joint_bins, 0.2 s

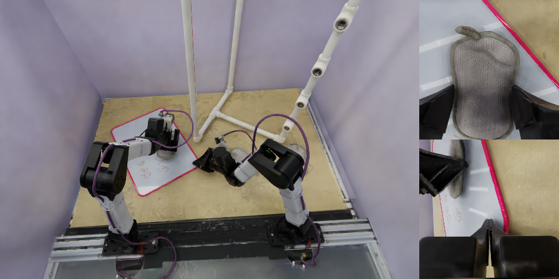R joints 45 118 45 48 1 60, 326 60 19, 65 62 -43, 7 -62 -78, 0. L joints -15 107 58 2 0 0, 428 188 24, 65 -18 -74, -26 -97 1, 77. Camera -158 10 915, 56 -2 -83, -5 -100 -2

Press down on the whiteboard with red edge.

128 128 128 128 128 128 0 119 116 113 131 128 129 101
